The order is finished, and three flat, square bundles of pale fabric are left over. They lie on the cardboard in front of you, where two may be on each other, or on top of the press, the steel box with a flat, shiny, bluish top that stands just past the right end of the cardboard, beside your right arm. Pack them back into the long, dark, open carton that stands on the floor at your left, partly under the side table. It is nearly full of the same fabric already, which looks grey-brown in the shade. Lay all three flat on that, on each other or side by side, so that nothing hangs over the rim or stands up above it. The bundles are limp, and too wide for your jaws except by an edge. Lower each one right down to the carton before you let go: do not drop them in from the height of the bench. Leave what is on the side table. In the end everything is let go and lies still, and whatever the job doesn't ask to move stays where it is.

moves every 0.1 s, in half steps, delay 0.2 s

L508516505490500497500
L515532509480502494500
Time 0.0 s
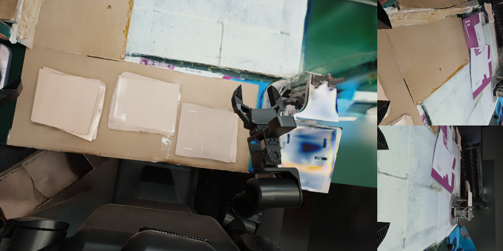C598 R568656287498530595600502501094e564681166 L404653291543558570585500447095e379654183

L525546518471504491489
L528558521463502491489
L534566525459502490482
L538568527455504488487e469428578
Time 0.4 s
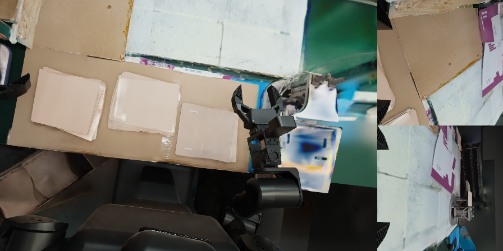C598 R568656287498530595600502501094e564681166 L408663294547568556584484448088e376649193

L530572527453502488484
L528574527453502488489
L534574525453502488485
L532570527455502490489e525450603
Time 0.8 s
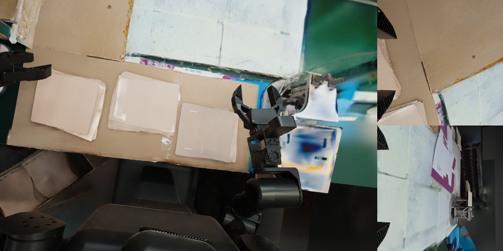C598 R568656287498530595600502501094e564681166 L416678299556578529580460455069e374639210

L526558524461502493487e534462593
L520550524466502493492
L519534518476502494493
L513522511486500497500
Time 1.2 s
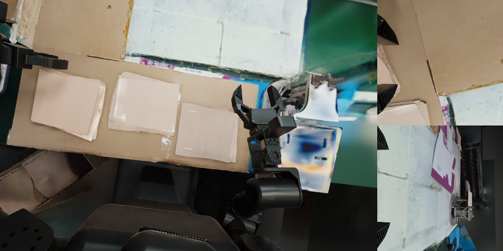C598 R568656287498530595600502501094e564681166 L422691303562578505575443468054e379632227

L503508506
Le501490506
Le500490504
L494500501
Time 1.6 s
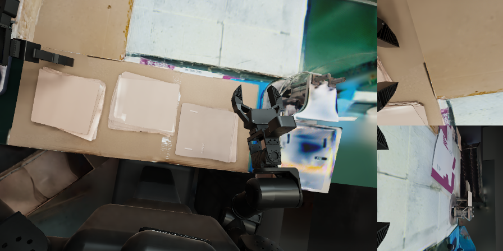C598 R568656287498530595600502501094e564681166 L424694304563577500574439471051e383631233

hold
hold
hold
hold
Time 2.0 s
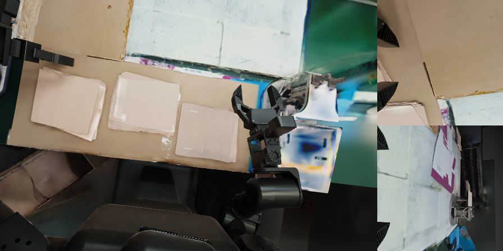C598 R568656287498530595600502501094e564681166 L424694304563578500574440471051e383630234

L500510498500502500500
L500522496
L499530494498504502500
L501532490
L505526492
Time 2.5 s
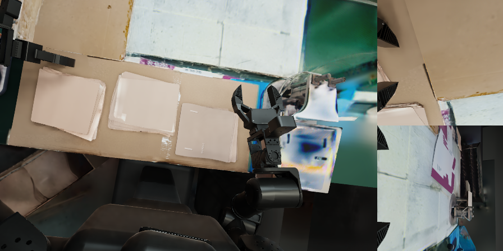C598 R568656287498530595600502501094e564681166 L423697304563578499574440470051e383630233

L503520492e494492495
L505514494e492488497
L493516493
L493514493
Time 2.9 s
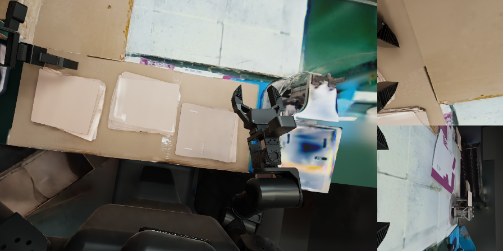C598 R568656287498530595600502501094e564681166 L425700303564577499573439469051e383630233

L493514493
L493514493
L493514493
L493514493
L493514493
L493514493
L493514493
L493514493
L493514493
L493514493
L493514493
L493514493
L493512491
L493508487
L494506479
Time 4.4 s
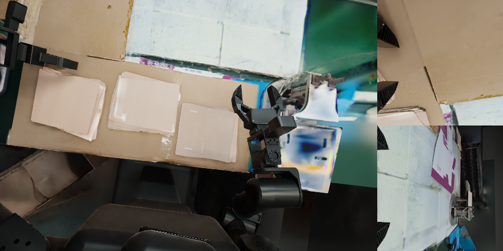C598 R568656287498530595600502501094e564681166 L425700303564577500573439469050e382630232

L494504475
L495504465498498502500
L498502458e469482463
L496504449498494500500e462474453
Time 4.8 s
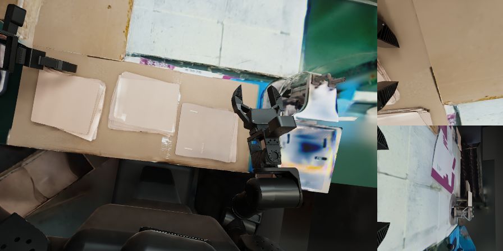C598 R568656287498530595600502501094e564681166 L424700299563578500574440470050e379628229

L495506443498490502500
L493508439498488502500
L495508437498488502500
L496508433498486502500
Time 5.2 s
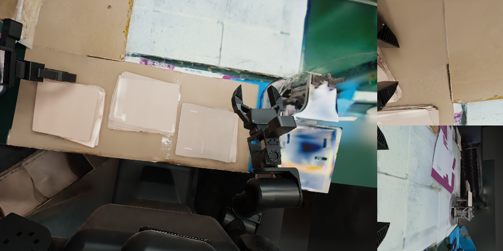C598 R568656287498530595600502501094e564681166 L424699290563577505576439476050e372621219

L496510429496486502500
L494512427496486502500
L497516423494484501500
L497518421492484503500
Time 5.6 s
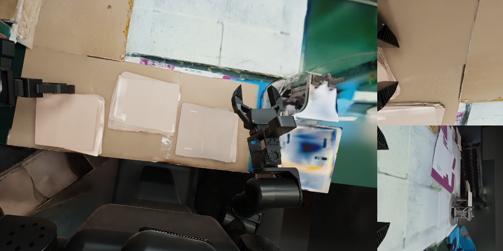C598 R568656287498530595600502501094e564681166 L423698281563576515578439485050e366607208

L497520421492484501500
L498520428492488501500
L500520432490492501500
L501506444490496501500
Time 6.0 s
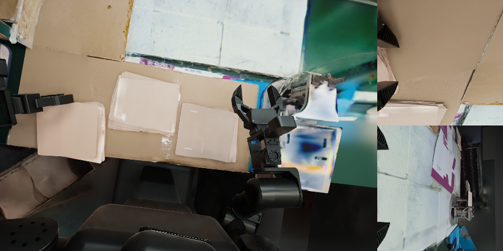C598 R568656287498530595600502501094e564681166 L422697273560576525579439494050e366592201

L502496454490500501500
L494484455490502497500
L486472457492502495500e513454487
L467476441493500493500e518446479
